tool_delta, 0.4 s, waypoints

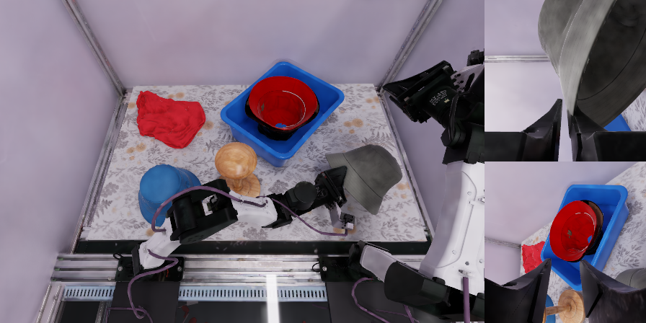R 336 438 441, -13 30 95, 70 70 -13, 33. L 283 683 365, 92 1 39, -1 100 1, 8. Camera 859, -2 86 51, 100 2 0

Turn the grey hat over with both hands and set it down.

R428469581478484532501 L505560455486501499508
